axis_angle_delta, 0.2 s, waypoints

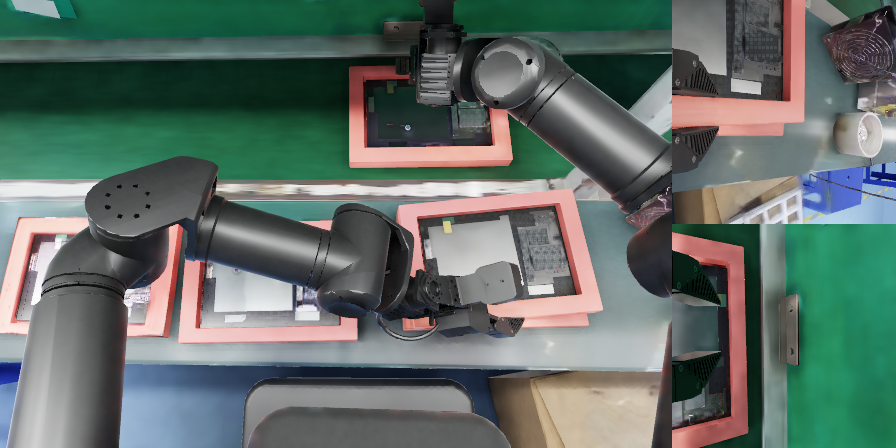R 670 -113 133, 58 0 -82, 0 -100 0, 45. L 258 -245 59, 7 -70 -71, -99 -10 0, 28. Camera 149 1 852, 30 5 -95, 2 -100 -4

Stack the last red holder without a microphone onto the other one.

right position: 0.0 0.0 0.0; rotation: 0.47 0.68 0.57 0.7; gripper: 4.5
left position: -0.1 0.0 0.0; rotation: 0.74 0.24 -0.63 0.7; gripper: 1.9
